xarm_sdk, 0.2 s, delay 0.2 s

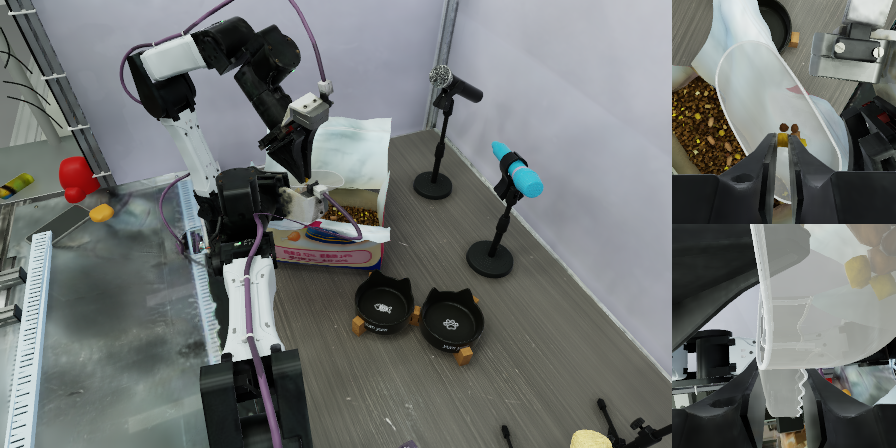R 84 117 315, 46 87 -19, 4 -23 -97, 26. L 165 63 342, 36 -62 -70, -87 -50 0, 7. Camera 8 -529 843, 24 65 -72, 94 -34 0
right.set_servo_cartesian([84.1, 116.6, 314.7, -101.0, -7.9, -26.6])
right.set_gripper_position(256)
left.set_servo_cartesian([165.2, 62.9, 341.8, -180.0, -45.6, -60.1])
left.set_gripper_position(68)

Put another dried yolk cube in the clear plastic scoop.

right.set_servo_cartesian([84.0, 116.5, 314.9, -100.9, -7.9, -26.6])
right.set_gripper_position(0)
left.set_servo_cartesian([166.4, 55.9, 339.1, -181.0, -46.5, -58.4])
left.set_gripper_position(219)
